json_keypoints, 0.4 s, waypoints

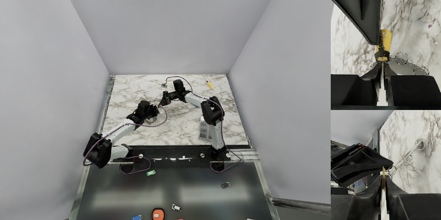R 335 87 144, -21 96 -20, 57 -4 -82, 3. L 305 130 117, 64 -51 -58, -77 -41 -50, 2. Camera -169 50 952, 50 -1 -87, -1 -100 0
{"right": {"points": [360.6, -28.0, 167.4, 328.3, 87.3, 153.5, 341.6, 86.3, 134.2]}, "left": {"points": [228.4, 190.6, 186.4, 296.9, 125.2, 111.9, 313.8, 134.1, 122.9]}}

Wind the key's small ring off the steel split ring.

{"right": {"points": [365.7, -31.9, 154.5, 331.2, 82.6, 140.2, 338.5, 80.8, 121.7]}, "left": {"points": [220.4, 182.3, 190.3, 290.9, 121.5, 114.0, 305.9, 127.0, 126.1]}}
